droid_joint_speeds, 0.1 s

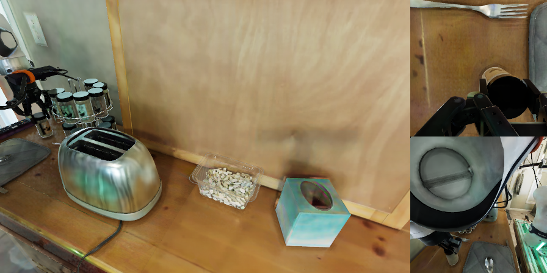R joints 22 14 15 -116 -12 120 -46, 455 308 81, -3 -19 -98, -100 -2 4, 44. Camera 87 -550 528, 75 35 -57, 45 -89 5

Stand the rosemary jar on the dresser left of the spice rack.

[0.01, -0.02, 0.00, -0.03, -0.04, 0.03, 0.04, 0.28]
